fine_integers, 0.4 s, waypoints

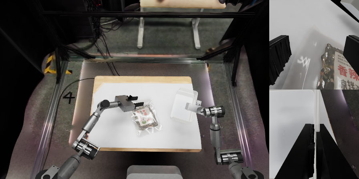R 518 -330 126, 43 -8 -90, -29 -95 -6, 2. L 600 41 52, 33 -82 -46, -74 -53 41, 70. Camera 56 42 1292, 46 2 -89, 1 -100 -2
51800,-33019,12565,30134,-4751,7074,230,59956,4055,5217,20430,-7553,8915,7043

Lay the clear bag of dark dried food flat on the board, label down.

51625,-32688,12506,30130,-4757,7052,0,59809,3854,4963,20403,-7555,8943,7120
